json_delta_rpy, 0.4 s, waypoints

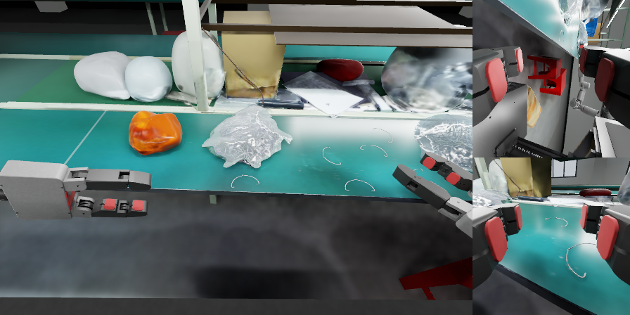R 604 -549 66, 90 42 -9, 42 -91 -2, 106. L 494 261 56, 19 -93 -33, 1 -33 94, 106. Base. Head 0 46. Camera 137 1 586, 69 0 -72, 1 -100 0

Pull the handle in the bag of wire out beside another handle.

{"right": {"position": {"x": 0.1, "y": -0.7, "z": -5.4}, "rotation": {"roll": 0.1, "pitch": 0.0, "yaw": 0.0}}, "left": {"position": {"x": 0.1, "y": 0.5, "z": -4.7}, "rotation": {"roll": -0.2, "pitch": 0.1, "yaw": 0.1}}}
